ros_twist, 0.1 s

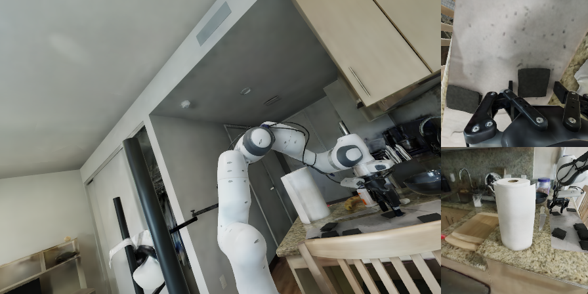R 617 -81 10, -1 0 -100, 57 82 0, 75. Camera -203 -599 346, 41 89 22, 87 -31 -38

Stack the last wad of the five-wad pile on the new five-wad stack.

twist: {linear: {x: 0.002, y: -0.002, z: 0.004}, angular: {x: 0.00, y: 0.00, z: 0.00}}
gripper: {position: 0.074}
